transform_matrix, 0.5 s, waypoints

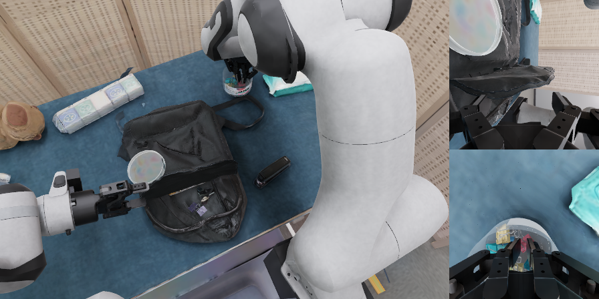R 616 -315 33, 0 -1 -100, -78 -62 1, 13. L 283 97 136, -2 -95 -32, -1 -32 95, 79. Camera -12 -5 805, 44 -17 -88, -38 -93 -1
right matrix: 0.623 -0.782 -0.003 0.616 -0.782 -0.623 -0.006 -0.315 0.003 0.006 -1.000 0.033; gripper: 0.013
left matrix: 1.000 -0.007 -0.025 0.283 -0.026 -0.323 -0.946 0.097 -0.001 0.946 -0.323 0.136; gripper: 0.079

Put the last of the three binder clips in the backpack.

right matrix: 0.854 -0.521 -0.001 0.611 -0.521 -0.854 0.001 -0.311 -0.002 -0.001 -1.000 0.029; gripper: 0.004
left matrix: 1.000 -0.012 -0.016 0.282 -0.019 -0.323 -0.946 0.096 0.007 0.946 -0.323 0.136; gripper: 0.080
